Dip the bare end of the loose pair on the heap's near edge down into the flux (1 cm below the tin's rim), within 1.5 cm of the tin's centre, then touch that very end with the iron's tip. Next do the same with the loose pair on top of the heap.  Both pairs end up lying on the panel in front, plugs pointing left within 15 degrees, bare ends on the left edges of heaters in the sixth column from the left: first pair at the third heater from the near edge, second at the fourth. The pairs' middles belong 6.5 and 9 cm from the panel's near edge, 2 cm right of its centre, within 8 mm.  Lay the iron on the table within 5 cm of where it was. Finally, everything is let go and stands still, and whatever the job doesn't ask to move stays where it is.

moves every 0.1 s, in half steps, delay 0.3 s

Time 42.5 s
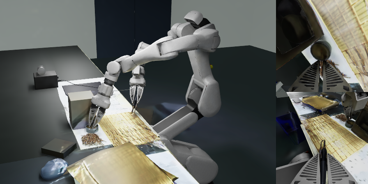C520 R494686706491571430401500513021e545638833 L435696641464590477592532479009e530573633

L501486492504504495500
L501488485512510491500
L501496485519514488500
L501498485514510490500
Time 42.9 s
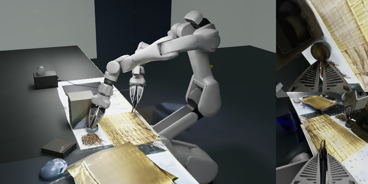C520 R494686706491571430401500513021e545638833 L435695641464591478592531478009e531572632

L500498487514510490500
L503500491517512487500
L505502485517512487500
L506506489517512489500
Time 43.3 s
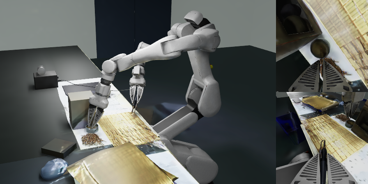C520 R494686706491571430401500513021e545638833 L434694639469595490592527472009e533571629

L504506495515512488500
L503504499509508493500
L502504505
L504504508
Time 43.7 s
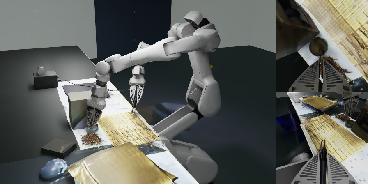C520 R494686706491571430401500513021e545638833 L435694636477597503592523468009e533573629

L502502505
L501502504
L501502504
hold
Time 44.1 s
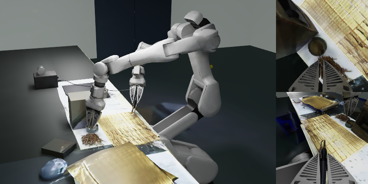C520 R494686706491571430401500513021e545638833 L435694636479598506591522466009e531575630

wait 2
L498498499497506501505
L494498498494514504505
L491498495492520505506
L490496492491524507500
L491498490494516506500
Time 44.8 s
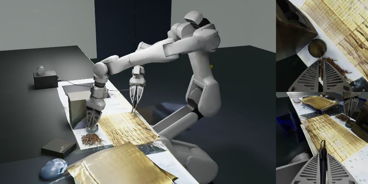C520 R494686706491571430401500513021e545638833 L435694637479597507590522464012e531575631

L495502492495508502500
L496508492
L495512492
L498512493
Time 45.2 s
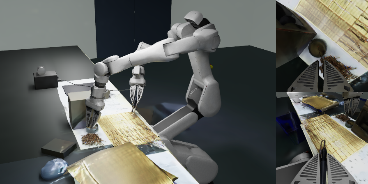C520 R494686706491571430401500513021e545638833 L433694637476597506584524452016e531575631

L498512495
L498514495
L498512493
L500508494
